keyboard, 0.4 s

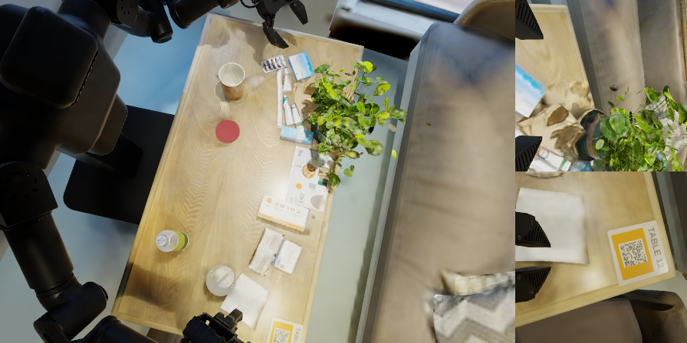R -67 990 -237, 20 98 -6, -47 4 -88, 25. L 141 918 665, 68 56 -47, -58 2 -81, 108. Camera 1075, 0 98 22, 100 0 0

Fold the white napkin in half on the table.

R> d3 f9 s2 e2 j3 x1
